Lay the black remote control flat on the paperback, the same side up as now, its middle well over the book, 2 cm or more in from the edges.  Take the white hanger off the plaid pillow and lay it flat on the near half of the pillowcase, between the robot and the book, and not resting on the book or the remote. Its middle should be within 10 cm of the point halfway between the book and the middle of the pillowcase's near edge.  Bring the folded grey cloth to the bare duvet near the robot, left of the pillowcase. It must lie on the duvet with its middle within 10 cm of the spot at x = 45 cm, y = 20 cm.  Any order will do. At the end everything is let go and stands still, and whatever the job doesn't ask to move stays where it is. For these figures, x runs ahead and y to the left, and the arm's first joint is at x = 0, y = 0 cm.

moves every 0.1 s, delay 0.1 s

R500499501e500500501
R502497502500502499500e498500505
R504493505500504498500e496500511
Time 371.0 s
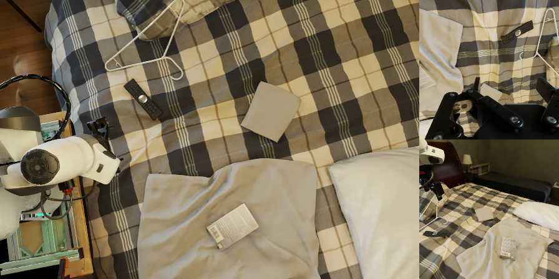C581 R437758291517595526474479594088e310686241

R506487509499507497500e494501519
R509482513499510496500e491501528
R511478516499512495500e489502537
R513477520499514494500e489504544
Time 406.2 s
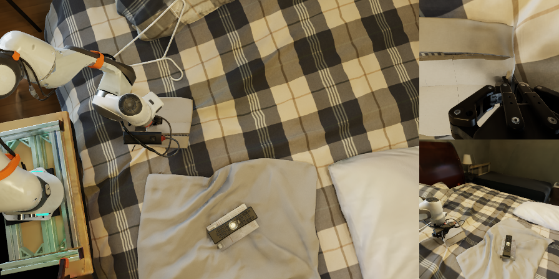C581 R441864325501600501400501501009e365712327

R481505491498495501530
R483503491498496501530
R485502491498496500529
R485502491498496500520
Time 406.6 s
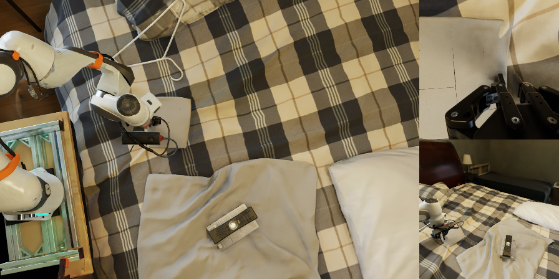C581 R439865325501600501400501501029e365713328

R485502491498496500511
R486502491498496500500
R487501493499496500500
R491499496
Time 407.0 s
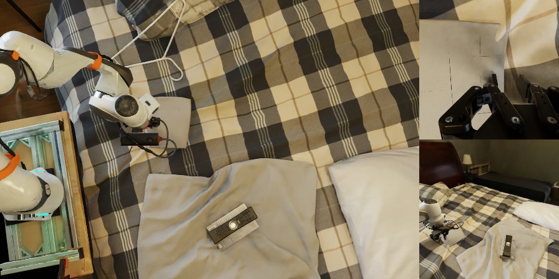C581 R437866323501600500400501498040e364713328

R495498499
R499497501
R500496503
R500497503
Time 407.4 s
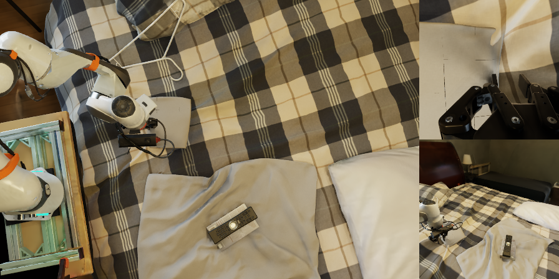C581 R436866322501600499400501496040e363712328

R500497502
hold
hold
hold
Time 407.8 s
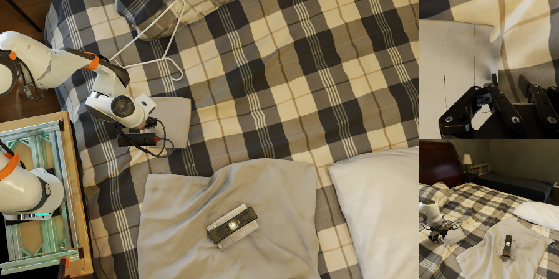C581 R435865323501600500400501496040e363711327

R502501499
R502501499
hold
hold
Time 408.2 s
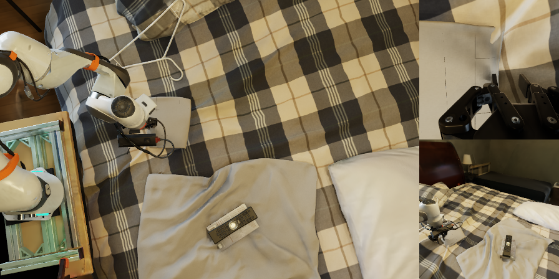C581 R436865322501600500400501497040e364711327

hold
R500501502
R500501502
R500501502
R500501502
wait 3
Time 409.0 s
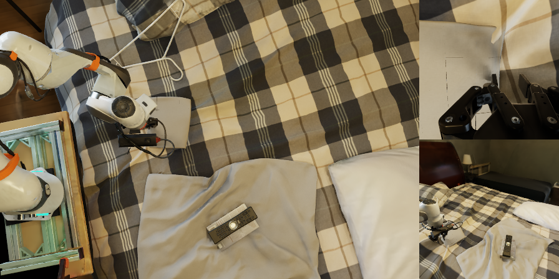C581 R436865323501600500400501497040e364711327

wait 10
R500490499
R500478499
R500464499501502501500
R498452501503505501500
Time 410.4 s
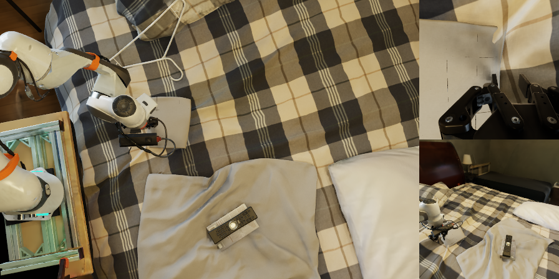C581 R437863322501600499400501495040e363709325

R494445506506508502500
R491444510508509503500
R492454521509510504500
R495466531509510505500
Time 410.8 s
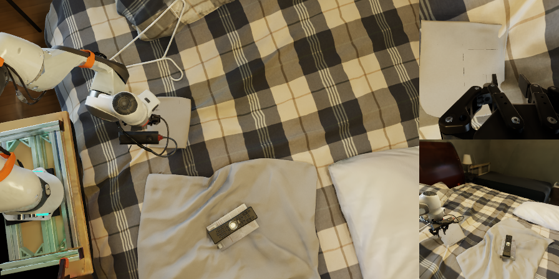C581 R440849325500600504400500501040e362701320

R499477538508509505500
R504484542507509504500
R509488545506508503500
R512490546506508503500
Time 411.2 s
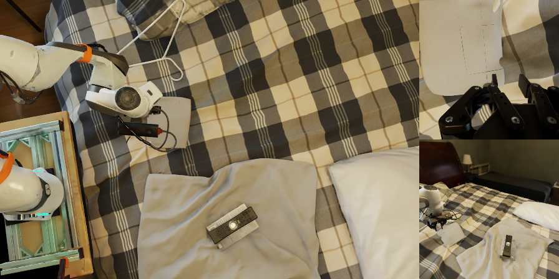C581 R441844337497599513400496509040e363696316

R515492545506509503500
R516495544505509503500
R517497544505509503500
R516498546505509503500
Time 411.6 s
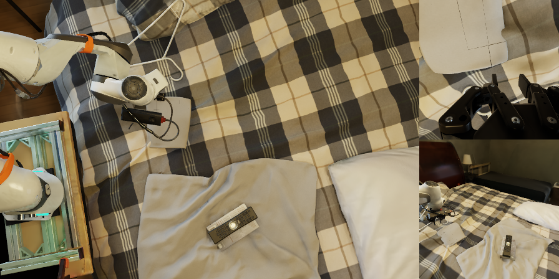C581 R445840350495598520401492515040e364697317

R516499547505509503500
R516499548505509502500
R517499549506509502500
R517499550506509503500
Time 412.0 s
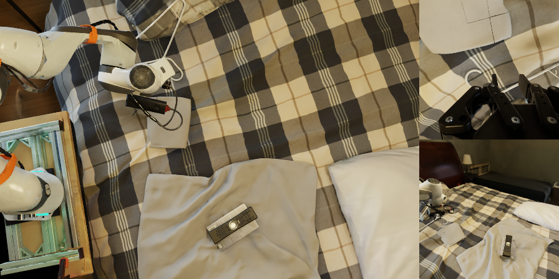C581 R449838363495596526403489521040e367700319

R516499551506509503500
R516499549506509503500
R512501538505507502500
R510502534505506502500
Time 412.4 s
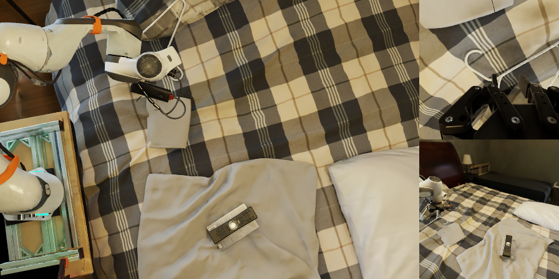C581 R454836375494595531405486527040e369704321

R509502532504506502500
R508500531504506502500
R507500529504506502500
R505500526504505502500
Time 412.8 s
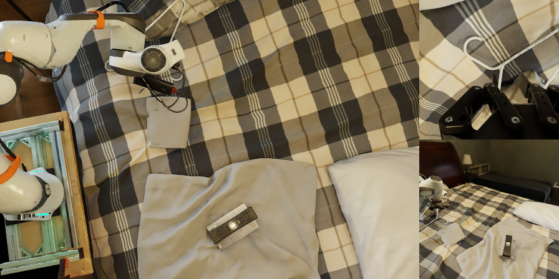C581 R456836382495594534406484530040e371707323

R504501522503505502500
R503501520503504502500
R502501519503504502500
R502501518503504502500
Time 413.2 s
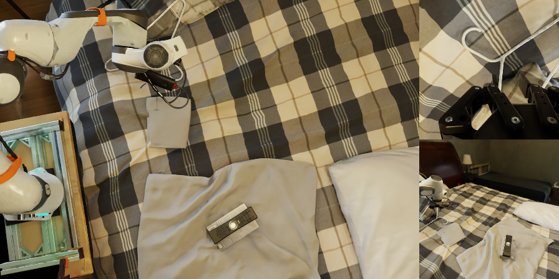C581 R458835386495593536407482532040e372709324

R501500518503504501500
R501500517503503501500
R499501514502503501500
R499501511502503501500
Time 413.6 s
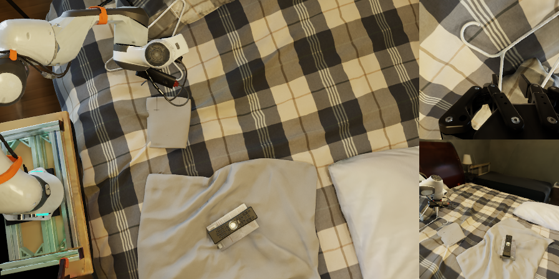C581 R459835388495593537407482532040e372710324

R498502509502502501500
R498501509502502501500
R498501509
R498501507
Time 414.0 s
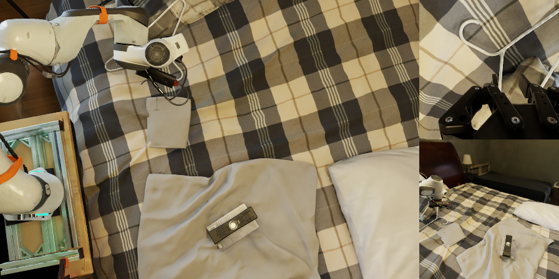C581 R459835390495592538408481533040e372710325

R499501505
R500501502
hold
hold
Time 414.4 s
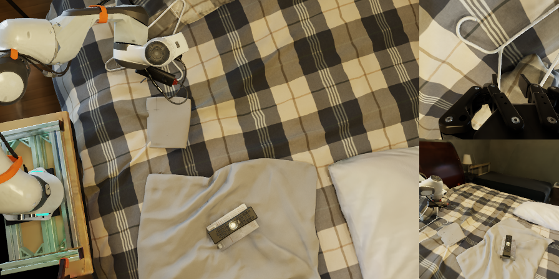C581 R458836391495592539408480534040e372711325

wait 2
R500509504499501500500
R501518509498502500500
R502530514497502500500
R503540518497502499500
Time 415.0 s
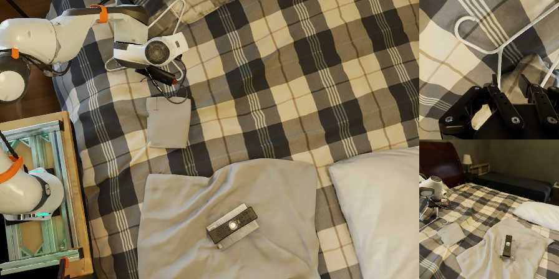C581 R458838393494592538409480535040e373714327

R504542518498502498500
R505541516498502497500
R507534513499501497500
R507527512499501497500
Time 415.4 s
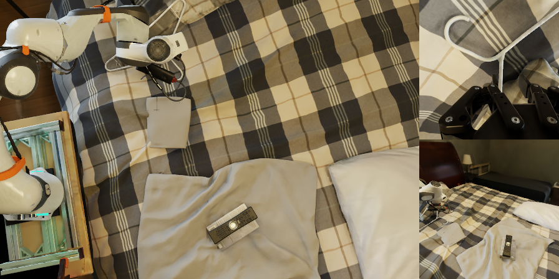C581 R456851397494593536409480537040e374722330

R508516509
R508507506
R507501504
R506498503
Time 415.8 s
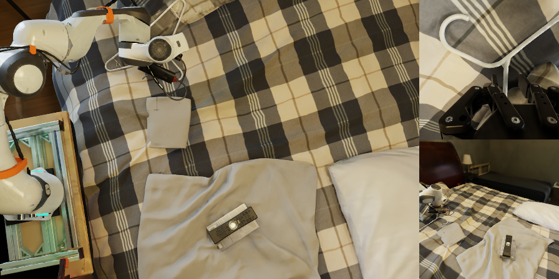C581 R457855399494593536409480537040e375727332

R505498502500501497460
R505498502500501497460
R503499501500500498464
R501499500500500499473
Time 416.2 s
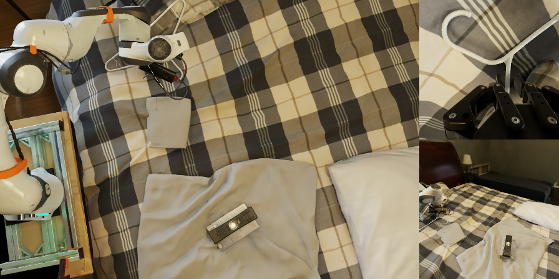C581 R458855399496593536409482537017e375727332

R500500500500500500483
R500500499500500500493
R500500499500500500493
R500500499500500500493
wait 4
R499489493
R498478486
R496465481
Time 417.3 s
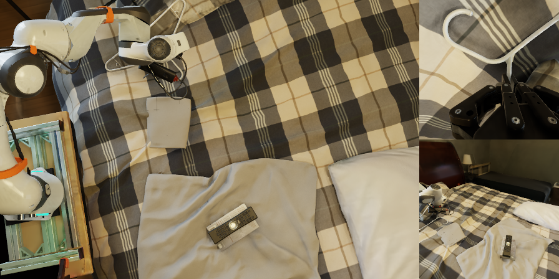C581 R459854399497593536409482538007e375726331

R494454477
R490446476
R486444475499497501493
R483459480499497502493
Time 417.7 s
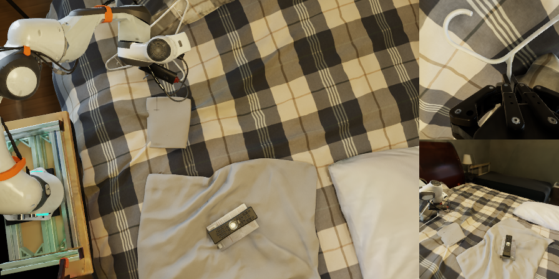C581 R462842395499593537410484540007e374719329

R482474484499497503493
R483488487499497503493
R486495488498497502493
R488497490498497502493
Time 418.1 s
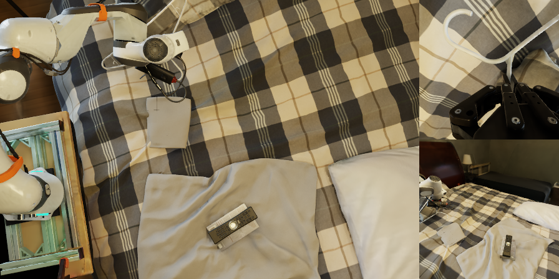C581 R460837393499592538410482540007e372712326

R489496492498496501493
R491494494499497501493
R494494496
R497495498
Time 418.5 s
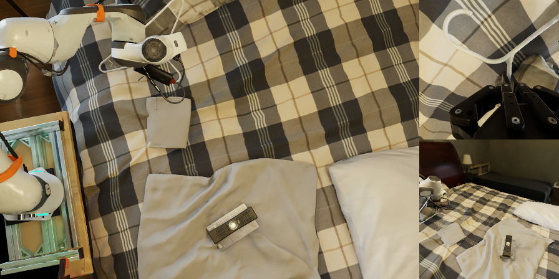C581 R458836391497593536409482538007e371711326

R499498499
hold
hold
R502502501
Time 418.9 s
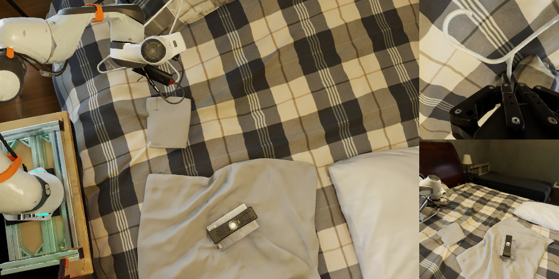C581 R457835390496593537409482537007e370710325

R502501501
R502501501
R502501501
R502501501
R502501501
R502501501
R502501501
R502501501
R502501501
R502501501
R502501501
R502501501
R502497491499504501493
R502493481499507502493
R502489468498512504493
R499485458498516506493
R494483452498518507493
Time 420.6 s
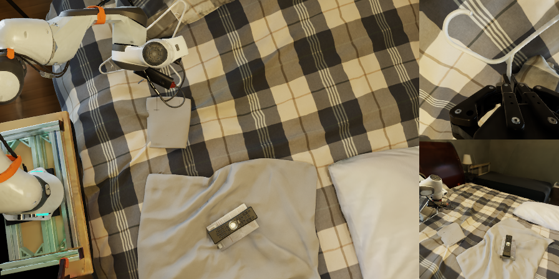C581 R461835384498594535412482544007e371709324

R489481450498519508493
R486484450498519508493
R485487450498519508493
R485491450499519508493
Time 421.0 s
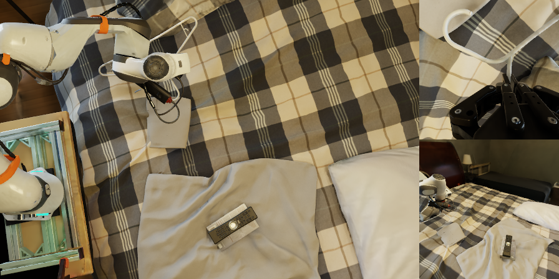C581 R463831370499594533422478559007e370703321

R485493449498519508493
R486494449498519508493
R487494450498519507493
R487495451499519507493
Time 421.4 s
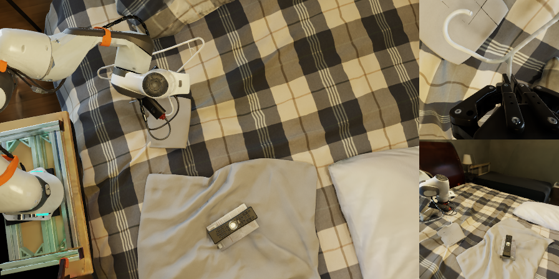C581 R463831355499595531435476572007e371699317

R487495452499519507493
R488496452499519507493
R488497452499519507493
R489497452498519507493
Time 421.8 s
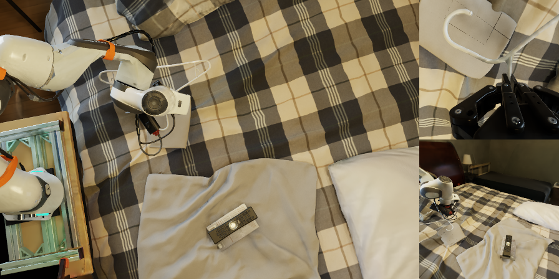C581 R463831341499596530450474582007e371696314

R489498452498519507493
R490499453499519507493
R490499453499519508493
R490500453500519508493
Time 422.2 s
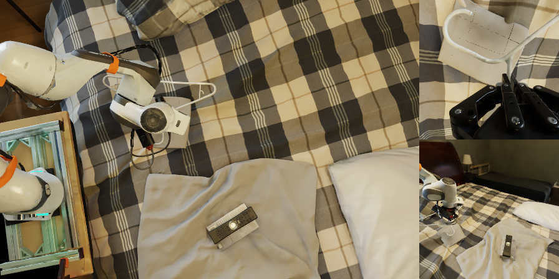C581 R463832327500596527466475590007e373694312

R491501453500519508493
R491501453500519508493e507494491
R491501454500519508493
R492502454499519508493
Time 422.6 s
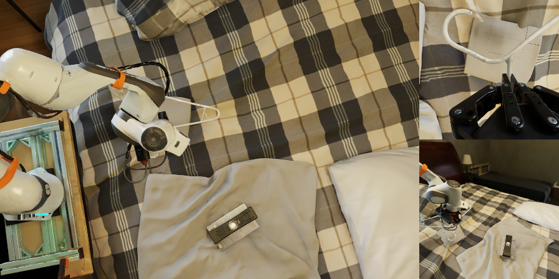C581 R463832312498597526483474595007e375693310

R493504453499519508493
R493505453498519508493
R494505452498519508493
R495506451497519507493
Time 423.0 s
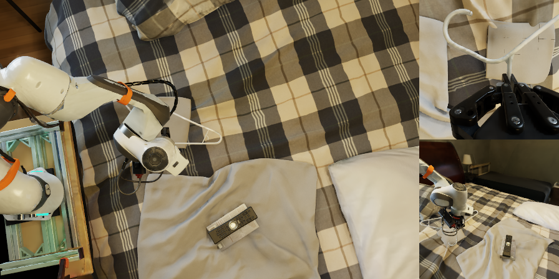C581 R464833299497597525501475597007e379693309

R495506451497519507493
R495507451497519508493
R495507451497519508493
R495507450497519508493
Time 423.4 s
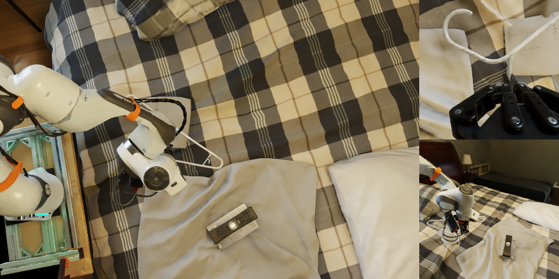C581 R464834285496597524519477595007e384694307

R496507450497519508493
R496507451497519508493
R497507451497519507493
R499506452497519507493
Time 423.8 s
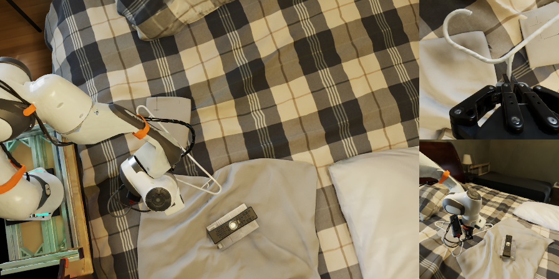C581 R464836270494597523536480591007e391697306

R499506452497519507493
R500506452497519508493
R500506452496518508493
R501506452496518508493
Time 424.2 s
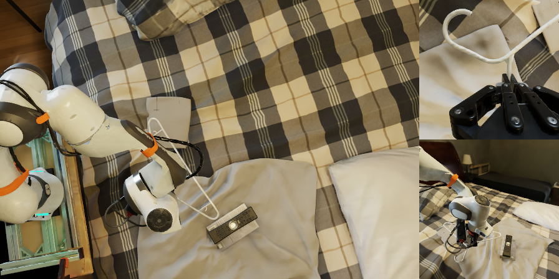C581 R464837256493597523552484584007e398700304

R501506453496519508493
R501507453497519508493
R500507453497519508493
R500507452497519508493
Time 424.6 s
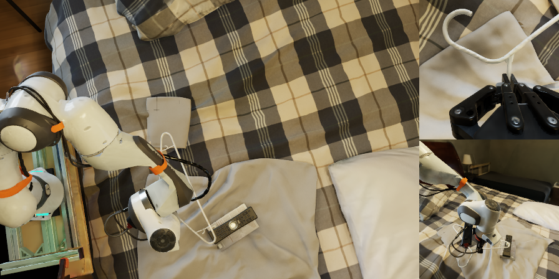C581 R465838241491597521566490574007e406705300

R501508453497518508493
R501508454497518508493
R501509454497518508493
R501510454498515507493
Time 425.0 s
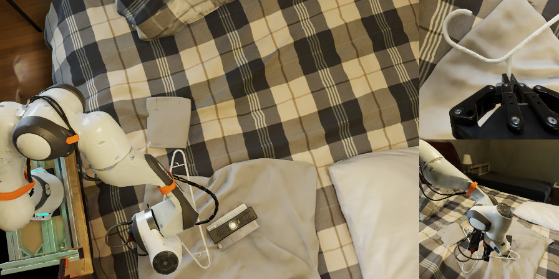C581 R465839227489597521578495562007e414710295

R502510455498511506493
R502514456499507504493e528531481
R502518458499505503493e527535482
R502530470499503503493
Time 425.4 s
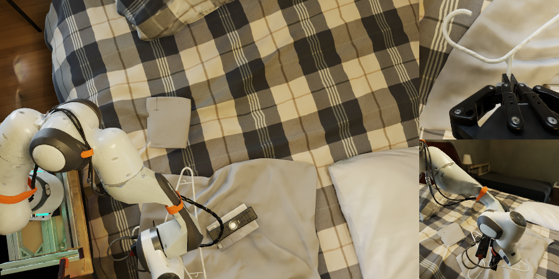C581 R465841213488597521584499555007e421716289

R503541480
R503549491
R503549497e516550505
R504540497e512548509
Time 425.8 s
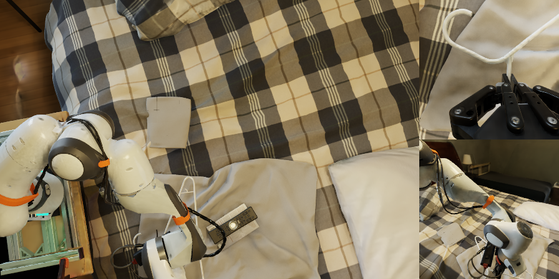C581 R465852209486597522584500554007e427725286

R504534497
R503528497
R504523499
R504518499e502532510
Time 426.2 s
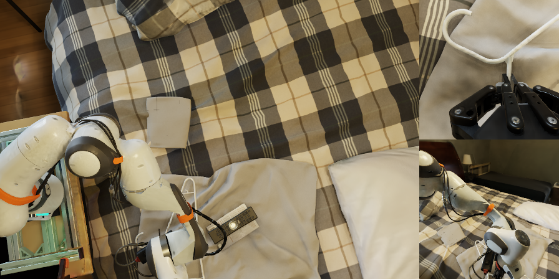C581 R465861208485597520584502554007e429735287

R504513499e501530511
R503512498
R502510497
R503509498
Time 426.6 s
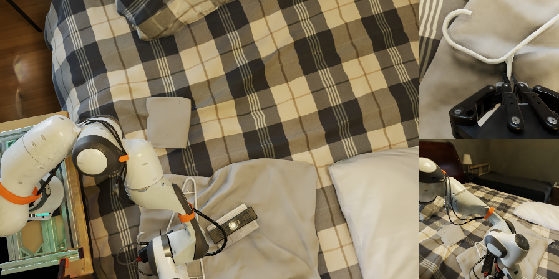C581 R465865208485597521584501554007e430740288

R504508499e497526512
R504507500e497525513
R503504499499500498522
R502502498498499499522
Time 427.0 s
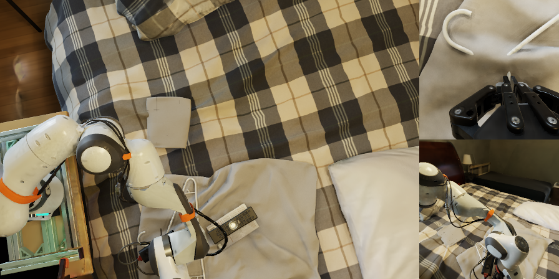C581 R465867209485596522584501554008e430744289

R502499498498500498520
R503498499499500498511
R503497499
R501498499
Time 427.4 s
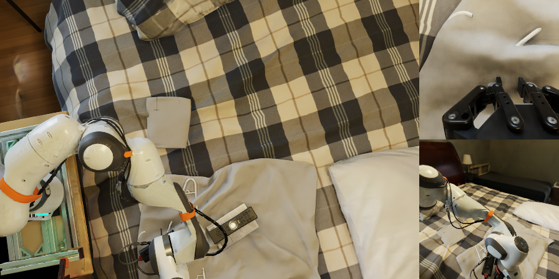C581 R466868208486597521584500554028e430747290

hold
R498500500
R497500501
R498500501
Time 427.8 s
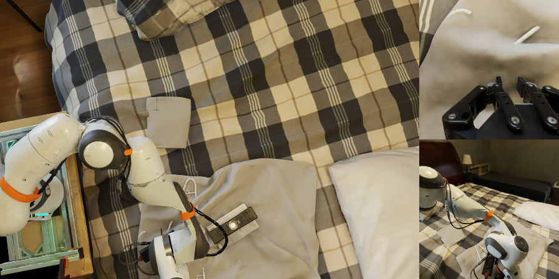C581 R466867208487597521584500554028e430748291

hold
hold
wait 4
R500487501
R500474500
